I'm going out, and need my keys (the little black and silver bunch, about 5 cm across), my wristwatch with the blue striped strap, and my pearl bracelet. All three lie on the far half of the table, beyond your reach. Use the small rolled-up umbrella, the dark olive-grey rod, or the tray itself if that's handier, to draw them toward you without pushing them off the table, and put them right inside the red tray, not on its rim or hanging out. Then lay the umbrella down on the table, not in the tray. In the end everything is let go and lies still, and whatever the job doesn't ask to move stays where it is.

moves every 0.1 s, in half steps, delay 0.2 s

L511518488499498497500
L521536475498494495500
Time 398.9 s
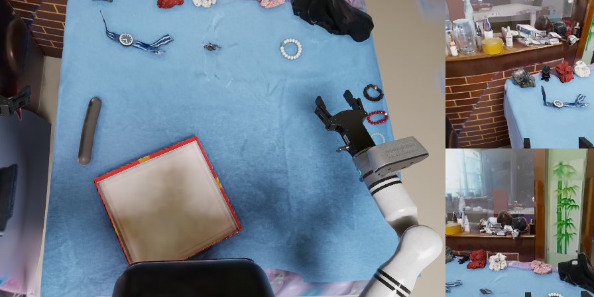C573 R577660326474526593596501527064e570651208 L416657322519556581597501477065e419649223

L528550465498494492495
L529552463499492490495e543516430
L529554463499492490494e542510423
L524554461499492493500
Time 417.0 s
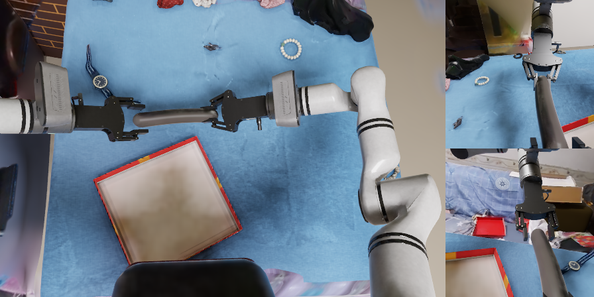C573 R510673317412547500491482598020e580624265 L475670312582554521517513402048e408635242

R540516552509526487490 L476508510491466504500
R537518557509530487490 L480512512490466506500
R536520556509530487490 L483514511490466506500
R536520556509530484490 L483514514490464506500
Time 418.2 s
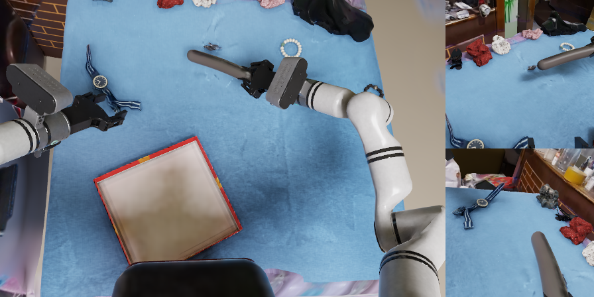C573 R533682350444563554540463584020e588631254 L460674321545569556580496440055e409642230

R527512558513528484490 L488510514488466505500
R526510560511526483490 L488508514490468506500
R512504536508512490490 L495504509495482504500
R512506532507512492490 L498504508494484503506
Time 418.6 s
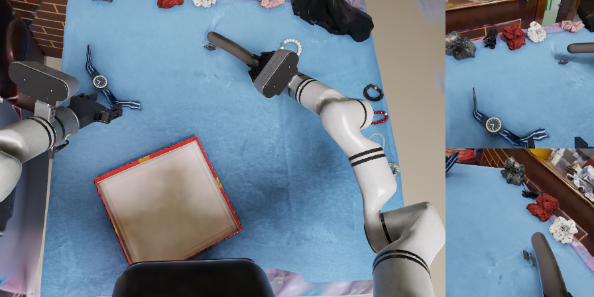C573 R540686362464563568553454571020e585632255 L456677324527575560593494465055e415643235

R521510537505518491490 L491506509492476502506
R514506533506514489490 L495504509494482503500
R504500518505506496490 L491508509491476504500
R502500505 L485510510488468505500e510478544
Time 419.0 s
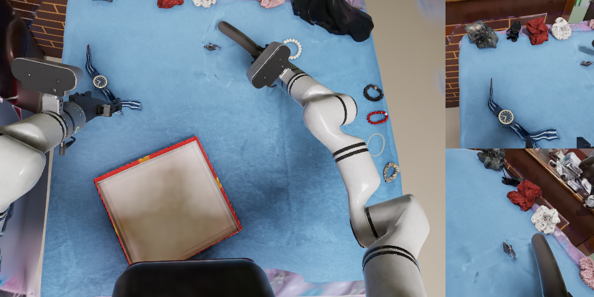C573 R544688369476563574558448563019e580633257 L454677326516579560598495480060e420643240

L492508511490470506500e504472548
R504500502 L485504515493476508500
R503500504 L486502513494480506500
R503500504 L491504509494480503500
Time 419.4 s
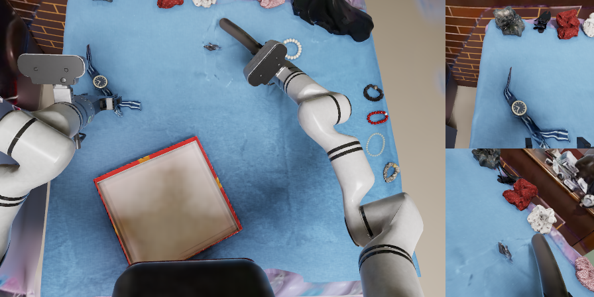C573 R543688370477562575558447562019e578634257 L452679328502583555600496503061e423639248

L493504508492478502500e500470537
L493506508492478502500e495464538
L488500509495488504500
L494498503
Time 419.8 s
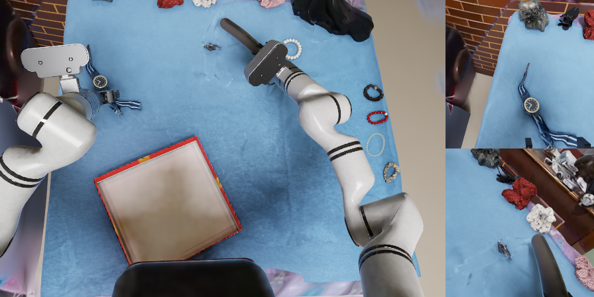C573 R544688370477562575558447561019e578634257 L450681329492586550598498520061e426636254

hold
hold
hold
hold
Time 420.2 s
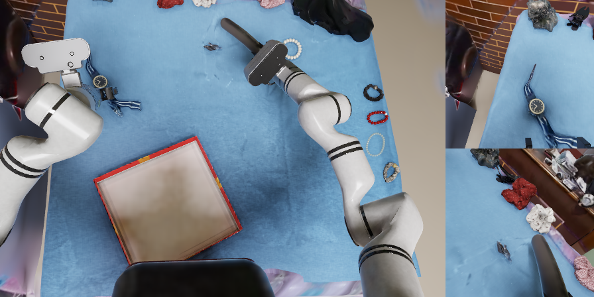C573 R544688370477562575558446561019e578634258 L449681330489587548597500523061e426633257

R498526504 L494506524
R496552507 L488512548500502500500
R493566505 L484512559502504501500
R489562508 L485512560e491468525
R491548509 L486518559501502498500e494468524
R492544502 L484522559503504499500
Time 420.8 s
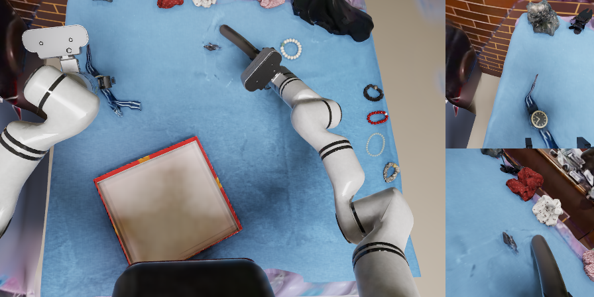C573 R544698372478561576557445561019e574634260 L446684339489587548598500522061e426630260

R493536501 L488538546
R490530497 L495548534
R471518482496488503490 L501560519
R453512465496474503490 L504562514
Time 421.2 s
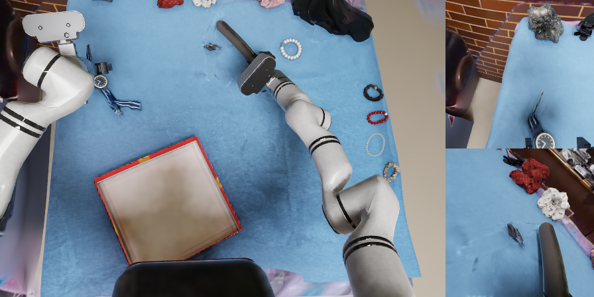C573 R544705374478561576557444561019e568632263 L443689349490586549598500520061e426626263

R448510453496464503490 L505558507
R453506452498462504490 L505552507
R457504445497466505490 L504542505
R465504442495470504490 L505534503
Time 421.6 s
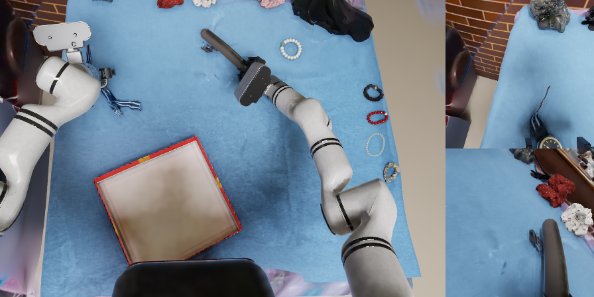C573 R537706369467561572546444569019e567633262 L442701352490586549598500521061e430627263

R471502441497466501490 L504524505e511490508
R470500438499466502490 L504520502e510490508
R476500439499468502490 L500512504
R480498441499470502490 L500512504
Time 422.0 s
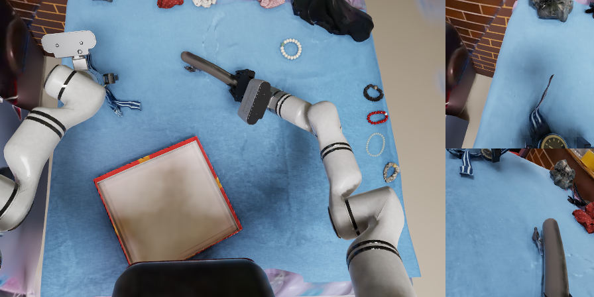C573 R528707356447562558525445580018e571634260 L443709353490587549598500520061e434626264

R486498451499478502490 L504508500500502500490
R491500458499484502490 L507504499500502500490
R493488483499488502490 L504502497500500500479
R500480504499494502490 L502504496498500499484
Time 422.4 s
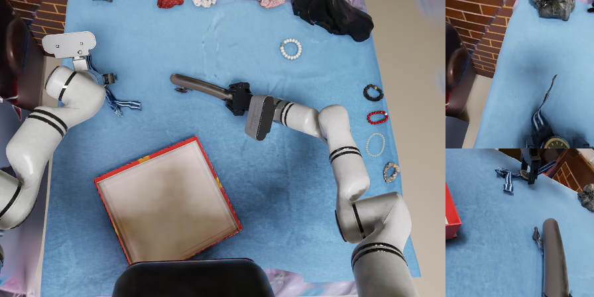C573 R524707346437562548510446583018e574634259 L442710354490586550598500520055e435626265

R508454523 L503504499498502499460
R513438526 L503502499500500500462
R512440525501498498490 L501502498500500500464
R529458514497514494490 L501502498499502502464
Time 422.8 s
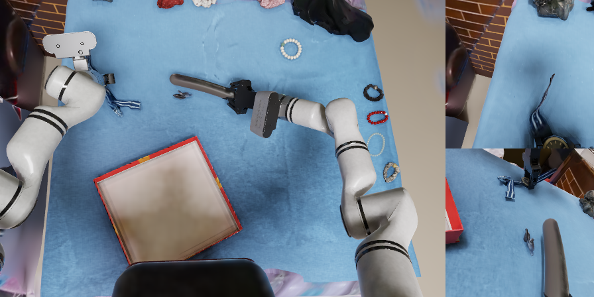C573 R524704346435562545508447584018e575632260 L442711354490587549598500520037e435626265

R548470504491528491490 L501502498500500500464
R570484497492532489490 L502472496
R574486497493530487490 L502442492
R544490499496518491490 L494454499
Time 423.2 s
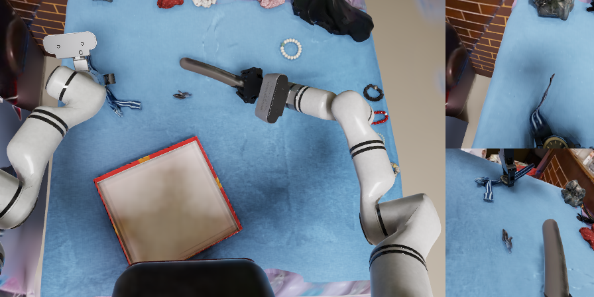C573 R532694350444566550518451585018e584631257 L443710353491587549598499520037e434626265

R537492500498514492490 L494462481
R540492497494518494490 L506454464
R548490499495520493490 L507444463
R548490496494520490490 L504448459
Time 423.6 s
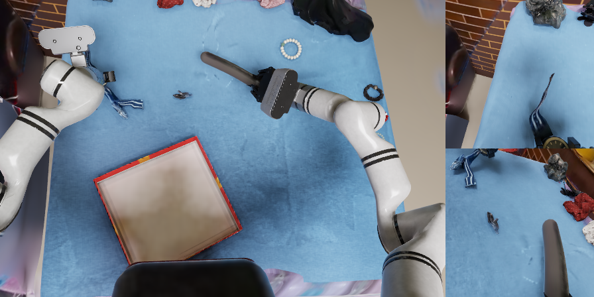C573 R540692350455571555529453584018e590630253 L444702351491587549598499520037e430627263

R546488495494520490490 L505446457e472494496
R548488496493520492490 L507448458e478490499
R557488497491526491490 L509446459
R567484498491532488490 L511446458
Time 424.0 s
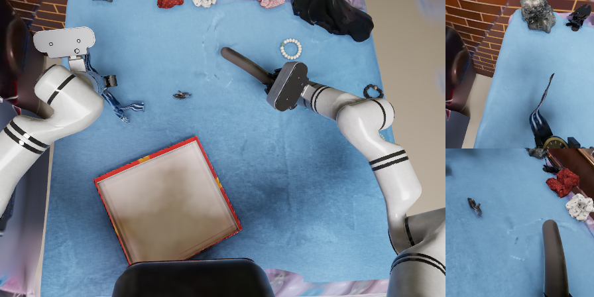C573 R551689350470576558541456580018e594627252 L448689341491587549598499520037e424627261

R568478501492532489490 L505468478
R566478500492532489490 L497490496
R567480498491532488490 L496498500
R566480500491530488490 L497498501
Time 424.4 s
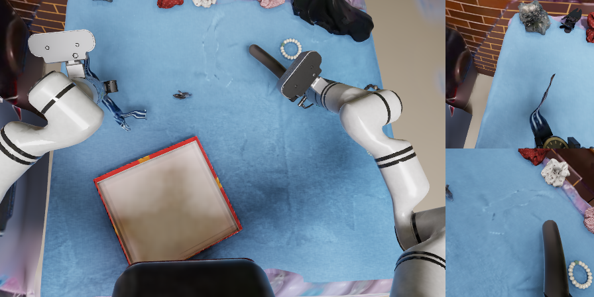C573 R565687349489581557557458571018e595624254 L450681335491587549598500519037e422626261

R540486501495518493490 L496496503
R538490498494516494490 L496496503
R540492497492520493490
R546488500493520492490
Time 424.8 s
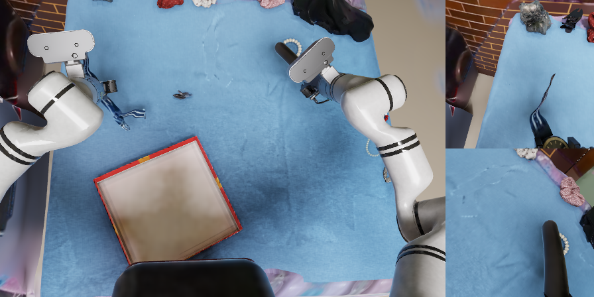C573 R576684349504585553567458562018e594621258 L450681335490587549598500520037e421626261

R528492499496514495490
R523494499497512496490
R524494497497510496490
R523494499497510496490
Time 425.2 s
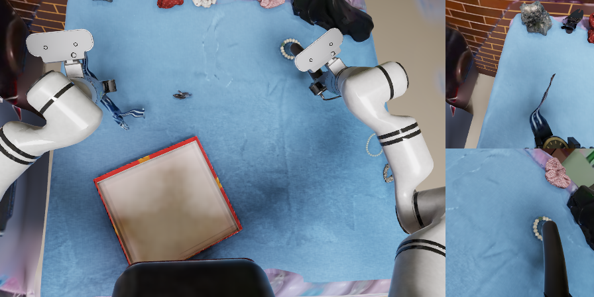C573 R582682349513586549572458555018e592619261 L450681335490587549598500520037e421626261

R522496498497510496490
R519496499496508498490
R517496498496506498490
R517494498497508496490
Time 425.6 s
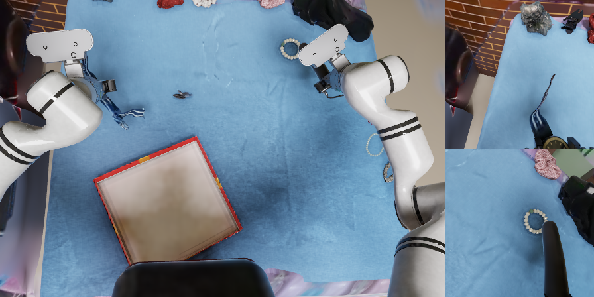C573 R586681349518587546575458550018e591617263 L450681335490587549598500520037e421626261

R513496498497506496490
R508500498
R506502497
R505502496
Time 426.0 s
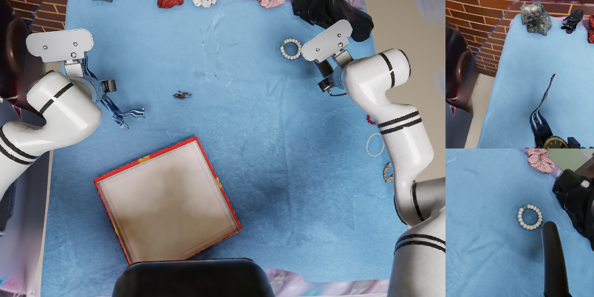C573 R588680349521587544577457548018e590616264 L450681335490586549598500520037e421626261

R504502497
R504502497
R504502497
R504500497
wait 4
R486514517501506507490 L514500478
R472528535501514514490 L528500456
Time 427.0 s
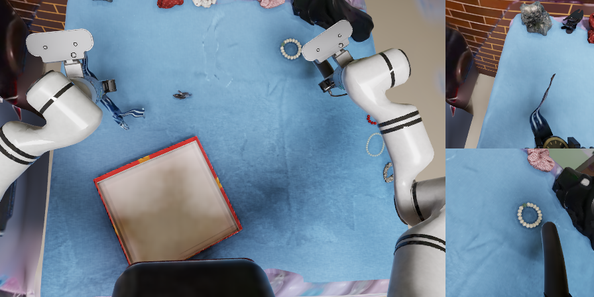C573 R589680349521587544577457548018e589616265 L450681335490587549598500520037e421626261

R455534544501516519490 L538506443497508501490
R452534547501514519490 L537506440496514503490
R458540539502510517490 L535506440495522502490
R464542533502508513490 L537508440495530502490
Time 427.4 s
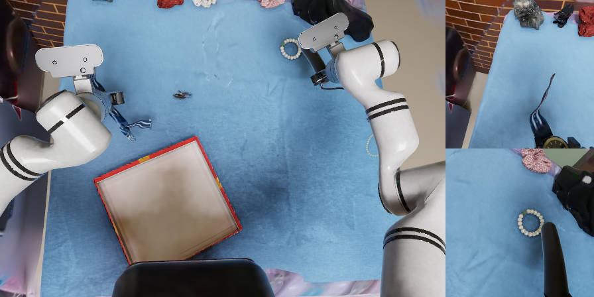C573 R585686355518589542585464540018e583615269 L455680327492587549599500516037e422629259

R479540518501504507490 L535508440495532502490
R483534511 L533506440495532502490
R481520485499500502490 L533506443495532502490
R470508459495500502490 L534506441495532502490
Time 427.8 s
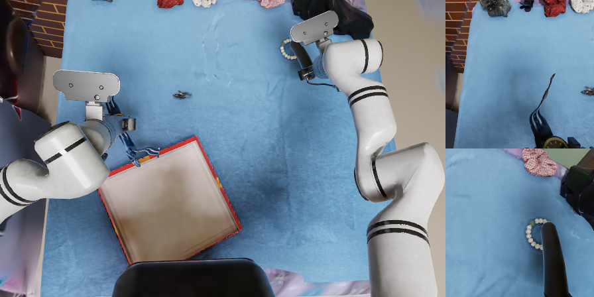C573 R580694361514589543588470535018e574615273 L464681315501588547600501495037e420631256

R469504444494498499490 L534504441495532502490
R472502439 L533504440495532502490
R470502438494498499490 L534504441495532502490
R470502438494498499490 L534506441495532502490
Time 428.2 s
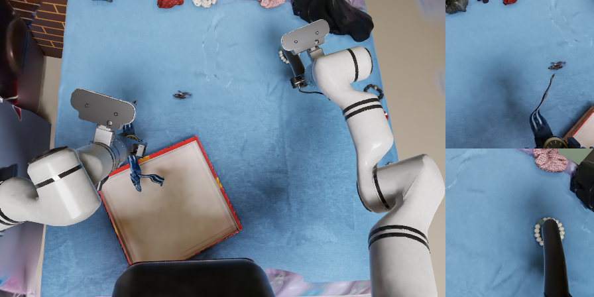C573 R575695353514590541589471535018e577619269 L471681303512590543596502471037e418632254

R467500439496500500490 L534506441495532502490
R467500439496500500490 L534504441495532502490
R466500441494498499490 L536508442495534502490e509510496
R466500441 L535514444495536502490e508512493
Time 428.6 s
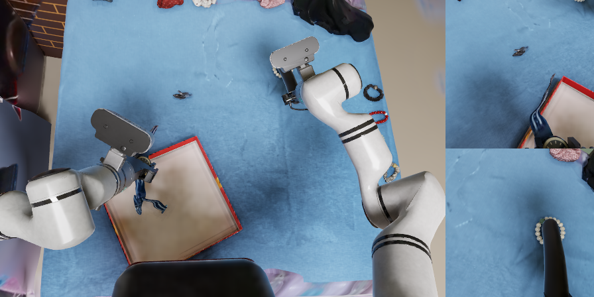C573 R569694341514591538589471536018e582625264 L478682291520591536586501449037e417632253

R466500441496498500490 L532532449493526501490
R467500439496500500490 L527544458496516500490
R467498443496500500490 L517558473498506499490
R468498446496498500490 L511566483
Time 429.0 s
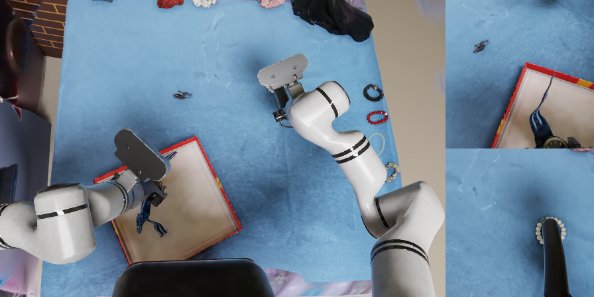C573 R563694329515592535588471537018e582628260 L485686280526593528573501431037e418634251

R475492459499500502490 L506566489
R481486472501502503490 L508562490
R494466490510510510490 L507550492
R504450502520518518490 L507542492
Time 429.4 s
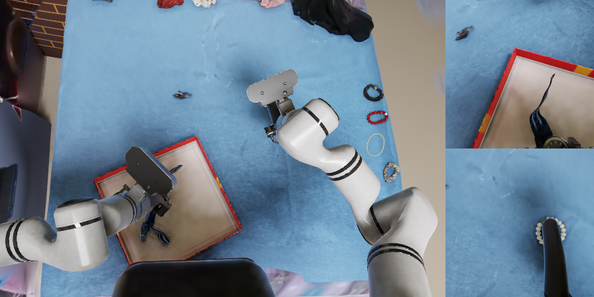C573 R557692320515593534589472537018e582631258 L487699277526593527571500430037e417639245

R522472510527520517490 L506532494
R529500509529518514490e526538428 L503526495
R536520508528518515490 L504514497500500500518
R534528512530518516490 L502506496500500500518
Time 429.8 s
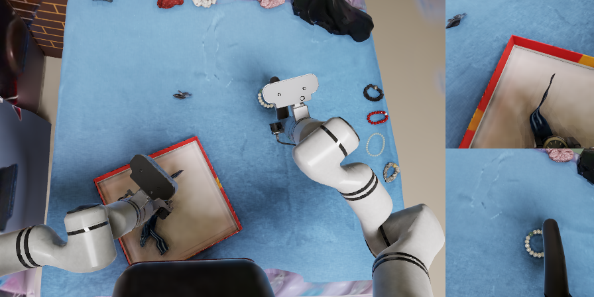C573 R559686321510588546595477522018e586634250 L488707276526593527572500430037e416641241

R539530512530520516490 L502502496500500500515
R536530513530518516490e511522408
R539528512530518516490e501518411 L499472502
R543530512529518514490 L498442504
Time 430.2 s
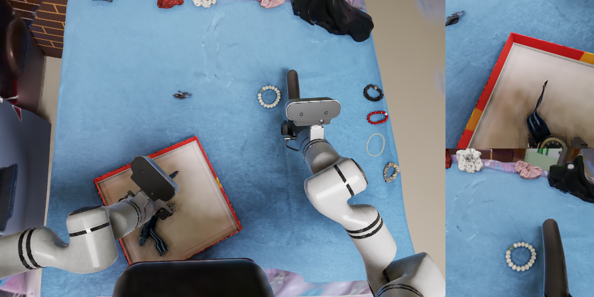C573 R567691324508577564599486505018e589642231 L487708276526593527572500430053e416641241

R527520505516512509490 L501456507
R512520500512514511490 L495460509
R509518509520514513490e385532456 L492442514
R511526504520516518490e439510466 L495438518
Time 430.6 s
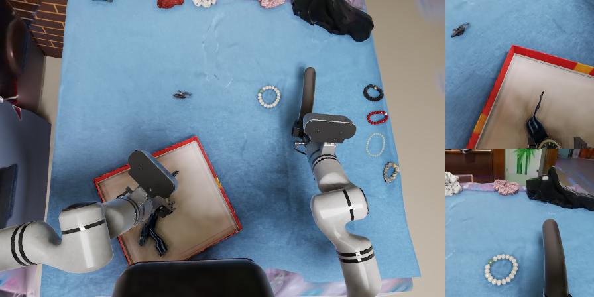C573 R575695327510566575599492494018e579649215 L487700276526593527572500430053e417639244

R505514503510508510490 L492466535504500497500
L491486554508500493500
R496496503 L485502565508498493500
R496498503 L486510563507496492500
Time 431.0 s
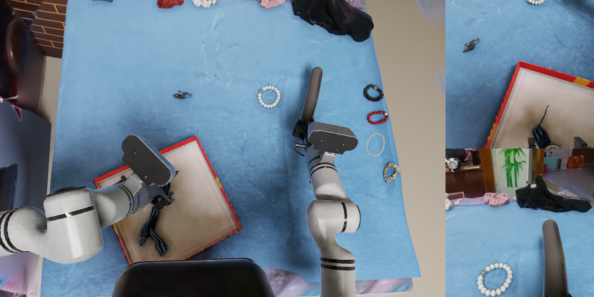C573 R578698327511559580599500486018e566652209 L487690282528591529571500430053e417636249

R498498504 L486512563507496492500
L488512564508496493500
L488512564508496493500
L488510564508496490500
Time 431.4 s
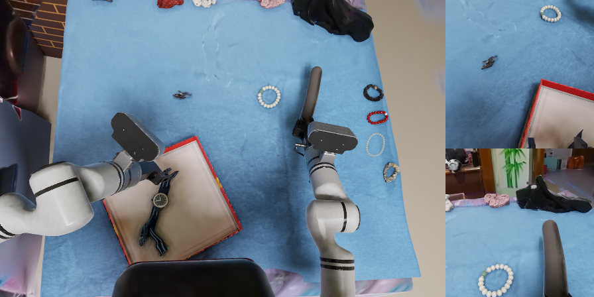C573 R577698328511559580599500486018e566652209 L485691294533588534572500430053e412635247

L486510568508496490500
L487512566508496493500
L490510556508498493500e505508496
L495506534505498496500e506508494
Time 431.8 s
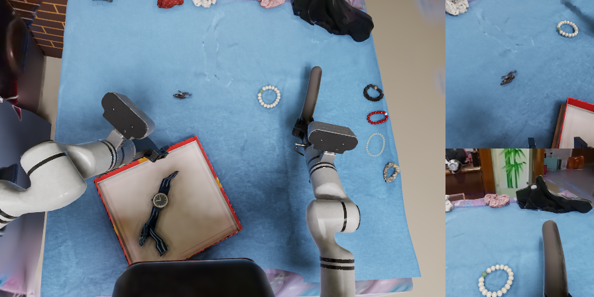C573 R577698328511559580599500486018e566652209 L483693308537584540573500432053e410634246

L498506524500498496505
L499506527503500495505
L497504530505498496500
L496504523
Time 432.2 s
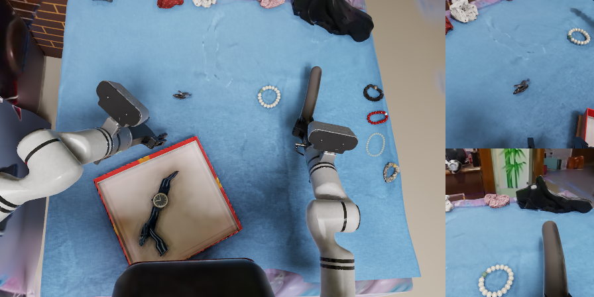C573 R577698328511559580599500486018e566652209 L481695317540581544574500432056e410635245

L498504517501500498500
L501500514
L499502515502498496500
L498502517
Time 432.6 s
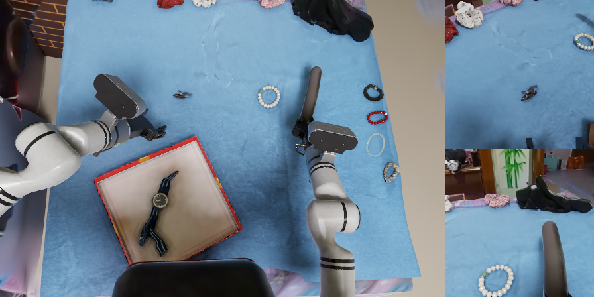C573 R577698328511559580599500486018e566652209 L481695321541579545574500433058e411635246

L497504514
L501502507
L503498504
hold
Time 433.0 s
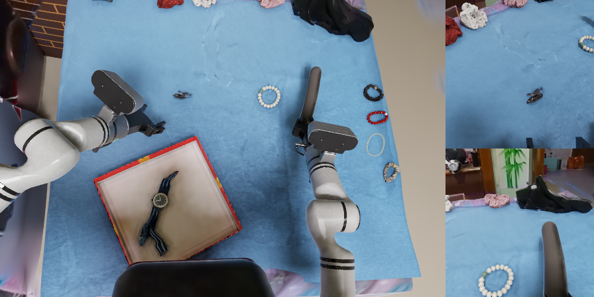C573 R577698328511559580599500486018e566652209 L480696324541578546575500433058e411634246

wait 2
R500520500 L516510520
R498540499 L533518539
R497544496 L549518547
R499538497 L553518549
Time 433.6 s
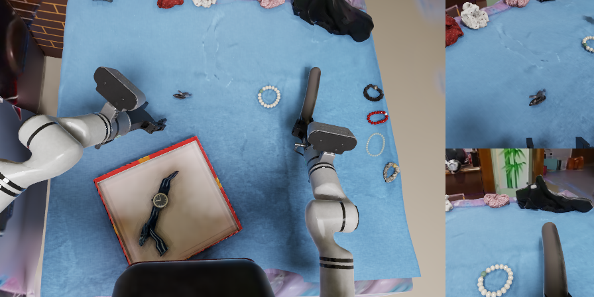C573 R578701328511559580599501486018e566652209 L481698327541579546575500434058e414634249

R501532498 L551520548502502496500
R501528498 L552520547
R499518502 L546524541
R499514502 L544524536
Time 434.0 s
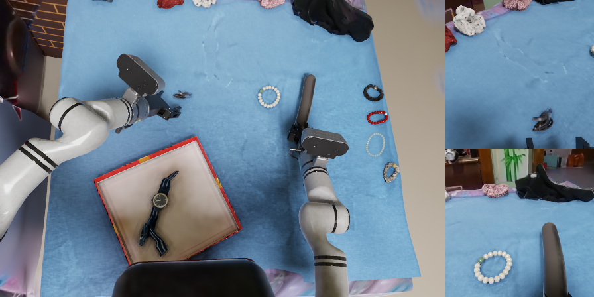C573 R577708328511559580599501486018e564652209 L490703338542578547575500433058e425633257

R500510500499500497516e483502502 L530528521
R499508497498500499516e481502501 L520528509
R495504497498500504526 L511526504
R496504498499500502517 L510520503
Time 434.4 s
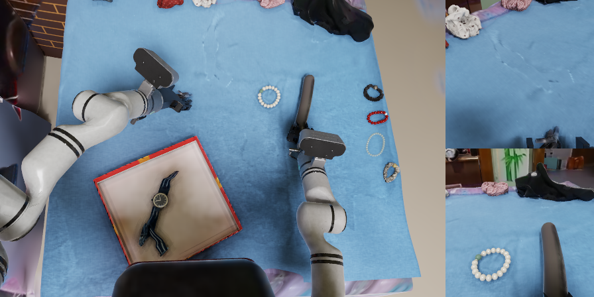C573 R578710328512558580599499486024e563653210 L496708344542578547574500433058e436630261

R499476493498500499510 L512510491
R499448490 L513502480
R491440495490498501500 L512502474
R481452497480498503500 L507506474
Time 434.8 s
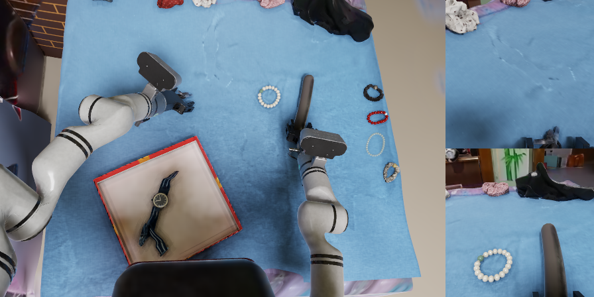C573 R577707328511559580599500486046e562653211 L498711344543577547575499434058e439631261

R474458506474496502495 L507504474e481502497
R469466511470496502495e555490592 L507504474e482500499
R468468512467496502494e565478606 L490494497
R476466514469492499500 L477486517
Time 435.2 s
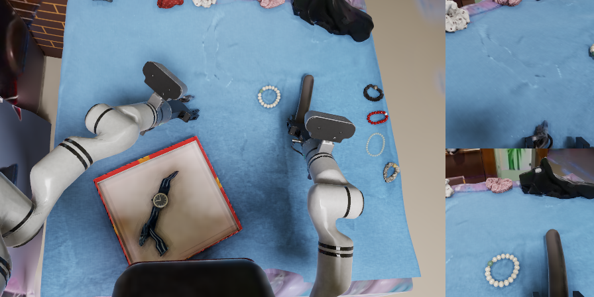C573 R573698327509571570599501486044e565652219 L501711339543577547575499433058e436632260

R485480510482494499500 L482490515
R483486507484496500500 L485492515
R482490499477498504500e537460570 L485492515
R480482507480496503500e543452571 L483490518
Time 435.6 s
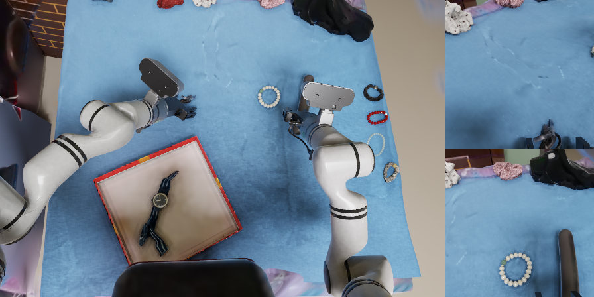C573 R569693329506582556599500489040e573648237 L499710340543577547574500433058e434631260

R498488504488498498500 L490494510
R496492503489498499493 L495498504
R491494500488498500493
R492490502488498500495e511470538 Le493490508
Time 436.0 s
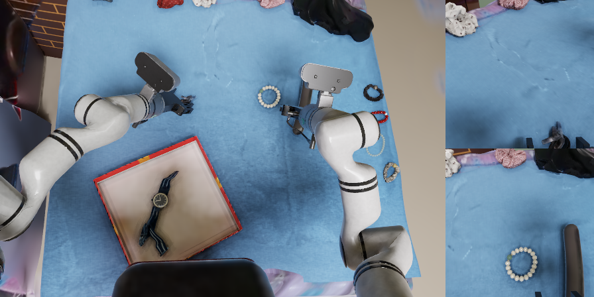C573 R566691330504588546600500490039e578641248 L497708342543577547574499433058e434630262

R488492500486498501500e509468537 Le493490508
R493490501487498500500 L494498503
R493492501491498500500
R496496498
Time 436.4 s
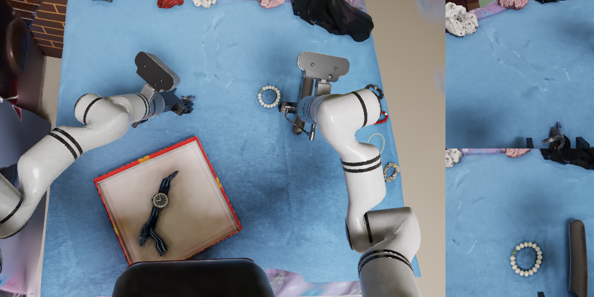C573 R564689331503592539600500491033e578636255 L497708343543577547574499433058e433629262

hold
R502502496
hold
hold
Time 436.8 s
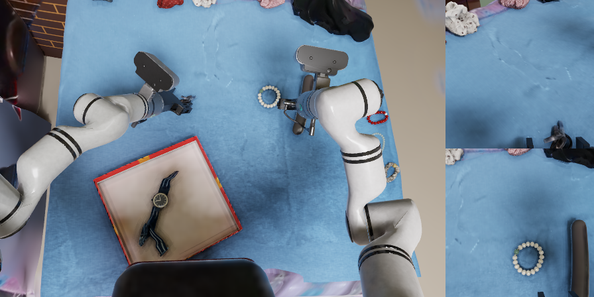C573 R563688331503593536600500492033e578634257 L496708343542578547574500433058e433629262

hold
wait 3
R502518517 L509502500504514497500
R502534533500502500500 L516504500507528495500
R501540544 L516508500503524490500
